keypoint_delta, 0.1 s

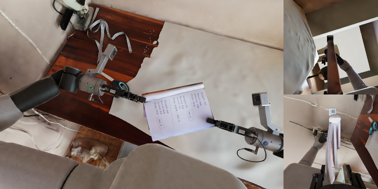R 219 514 102, -95 -3 30, 5 96 26, 47. L 1 504 172, 95 3 -29, -5 -96 -27, 26. Camera 756, 0 94 35, 100 0 0

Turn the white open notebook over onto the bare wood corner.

R494498502501505500500495499 L501498502500524505498475492
